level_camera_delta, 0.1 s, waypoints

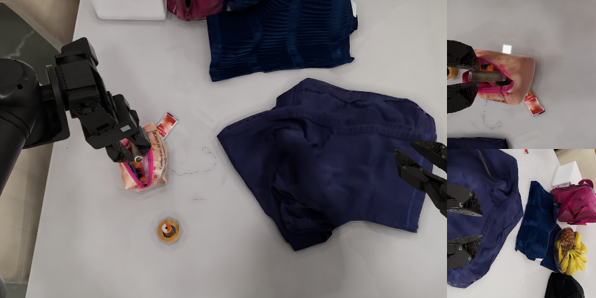R 322 789 263, -38 58 72, 89 1 46, 29. L -165 855 277, 17 98 -9, 91 -12 39, 17. Camera 958, 0 95 32, 100 0 0

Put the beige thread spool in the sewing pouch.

R500500500500500500501 L500501499500500500483
